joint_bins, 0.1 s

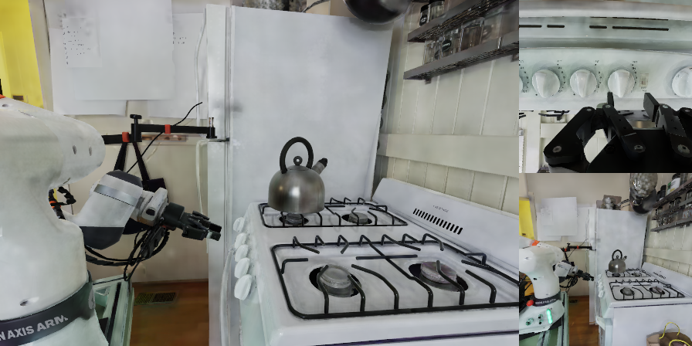R joints -22 -68 116 -163 -4 166 117, 320 244 -4, 88 -28 -38, 30 95 0, 45. Camera 159 -394 290, 41 90 -17, 91 -41 3

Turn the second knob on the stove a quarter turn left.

123 124 130 130 128 131 129 131
